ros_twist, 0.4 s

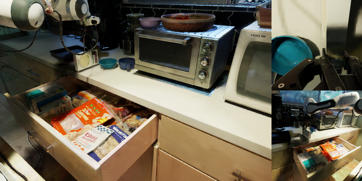R 738 290 343, 14 3 -99, 5 100 4, 28. Camera 31 -589 673, 69 53 -49, 60 -80 -3

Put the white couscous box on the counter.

twist: {linear: {x: 0.000, y: -0.001, z: -0.014}, angular: {x: 0.00, y: -0.01, z: -0.01}}
gripper: {position: 0.000}
